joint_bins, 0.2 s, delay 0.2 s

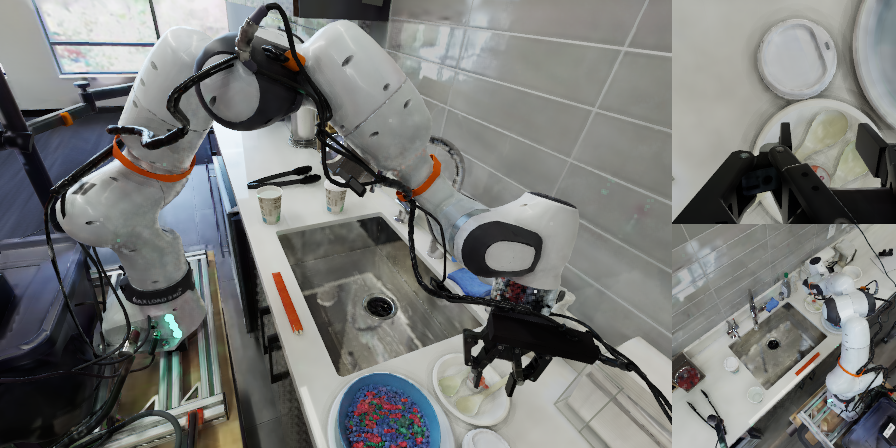R joints -30 35 -3 -97 -20 131 -73, 537 -412 102, -15 -25 -96, -80 60 -2, 52. Camera 129 -602 657, 33 76 -56, 93 -36 5

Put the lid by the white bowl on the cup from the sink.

118 132 130 133 141 128 128 254
